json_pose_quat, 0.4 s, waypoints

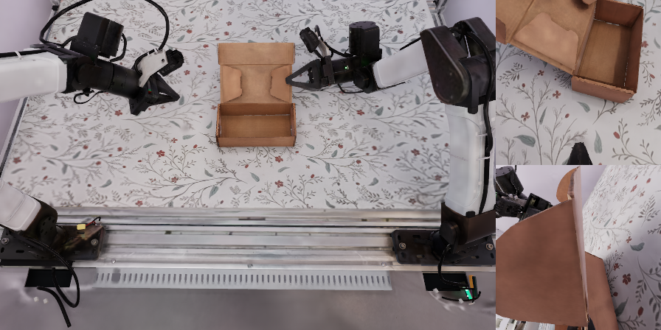R 377 -94 84, -17 98 -9, 50 0 -87, 6. L 295 166 121, 19 -74 -65, -96 -27 2, 0. Camera -179 13 750, 45 -1 -90, 1 -100 2
{"right": {"position": [0.377, -0.094, 0.084], "rotation": [0.663, -0.697, -0.249, -0.115], "gripper": 0.006}, "left": {"position": [0.295, 0.166, 0.121], "rotation": [0.262, 0.726, -0.546, 0.325], "gripper": 0.000}}

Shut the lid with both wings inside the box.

{"right": {"position": [0.379, -0.096, 0.083], "rotation": [0.663, -0.697, -0.247, -0.117], "gripper": 0.003}, "left": {"position": [0.276, 0.152, 0.108], "rotation": [0.321, 0.640, -0.617, 0.328]}}
